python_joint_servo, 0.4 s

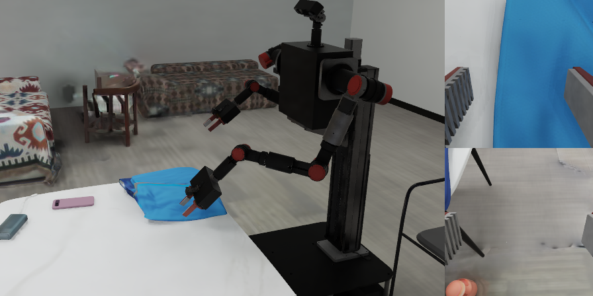R joints 67 -78 -65 -136 29 64 -8, 318 -411 172, 80 -2 -61, -2 -100 1, 70. L joints -109 -96 128 -79 6 58 -41, 599 154 53, 62 -26 -74, -10 -96 25, 52. Camera 1029 1741 888, -32 -88 -34, -94 34 0
right.servo_j([1.161, -1.367, -1.131, -2.371, 0.507, 1.124, -0.145])
right.gripper.move(0.070)
left.servo_j([-1.897, -1.683, 2.231, -1.383, 0.104, 1.007, -0.715])
left.gripper.move(0.052)

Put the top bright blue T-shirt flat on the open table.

left.servo_j([-1.894, -1.685, 2.230, -1.364, 0.108, 0.986, -0.716])
